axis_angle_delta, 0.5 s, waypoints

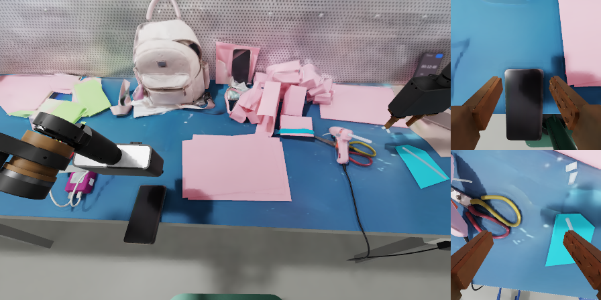R 651 -494 122, 3 1 -100, 15 -99 -1, 58. L 496 213 114, 30 0 -95, -3 -100 -1, 39. Base. Head 0 57. Camera 237 1 587, 57 1 -82, 1 -100 0

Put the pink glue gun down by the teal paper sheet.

right position: 1.5 11.4 0.9; rotation: -0.11 0.24 -0.96 5.7; gripper: 5.8
left position: 0.0 0.0 0.0; rotation: 0.02 0.99 0.11 0.1; gripper: 4.0
base: 0.0 0.0 0.1
